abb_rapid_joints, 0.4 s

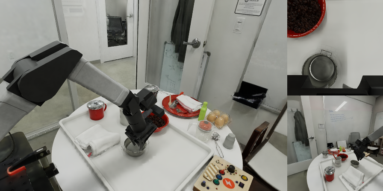R joints -4 141 97 -23 0 0, 499 -32 81, 39 -2 -92, -6 -100 -1, 33. Camera 158 -375 590, 63 60 -49, 70 -71 4
MoveAbsJ [-3.7,141.1,97.4,-22.9,-0.3,0.0], vmax, fine, tool0;
g_MoveTo 32.6;

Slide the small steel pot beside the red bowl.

MoveAbsJ [-4.0,148.8,105.5,-22.2,-0.5,-0.2], vmax, fine, tool0;
g_MoveTo 32.5;
